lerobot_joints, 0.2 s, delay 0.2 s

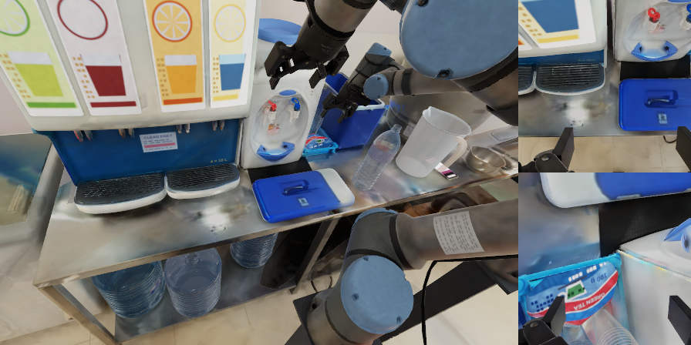R joints -63 -124 -84 -52 105 216, 680 -36 217, 4 31 -95, 14 94 31, 87. L joints -46 -53 -110 -85 71 40, 371 360 537, 48 1 -88, 0 -100 -1, 87. Camera -79 616 765, 65 -31 -69, -32 -94 12
{"right_j1.pos": -63.4, "right_j2.pos": -123.9, "right_j3.pos": -84.1, "right_j4.pos": -51.9, "right_j5.pos": 105.1, "right_j6.pos": 215.6, "right_grip.pos": 100, "left_j1.pos": -46.1, "left_j2.pos": -53.1, "left_j3.pos": -110.2, "left_j4.pos": -84.8, "left_j5.pos": 71.2, "left_j6.pos": 39.5, "left_grip.pos": 99}

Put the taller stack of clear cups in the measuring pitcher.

{"right_j1.pos": -64.2, "right_j2.pos": -126.4, "right_j3.pos": -79.4, "right_j4.pos": -51.8, "right_j5.pos": 105.1, "right_j6.pos": 238.5, "right_grip.pos": 99, "left_j1.pos": -46.1, "left_j2.pos": -53.1, "left_j3.pos": -110.2, "left_j4.pos": -84.8, "left_j5.pos": 71.2, "left_j6.pos": 39.5, "left_grip.pos": 100}
